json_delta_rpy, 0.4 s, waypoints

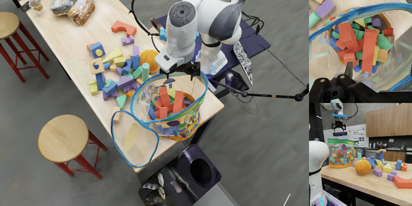R 420 205 353, -12 -2 -99, -75 66 8, 85. Camera 770 551 1073, -25 -38 -89, -83 55 0

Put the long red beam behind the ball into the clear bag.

{"arm": {"position": {"x": 4.2, "y": 1.5, "z": 0.8}, "rotation": {"roll": -2.2, "pitch": 1.2, "yaw": -1.4}}}
